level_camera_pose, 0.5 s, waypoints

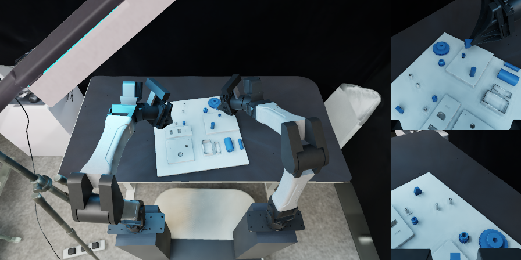R 106 793 634, -70 48 52, 58 -4 81, 9. L -105 717 518, 62 59 52, 66 -4 -75, 35. Camera 917, 0 84 55, 100 0 0
R527698408430548552558496581009 L474679379562559552566496425035

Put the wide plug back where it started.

R537709426463549579591501542000 L451680379526566571595496469034
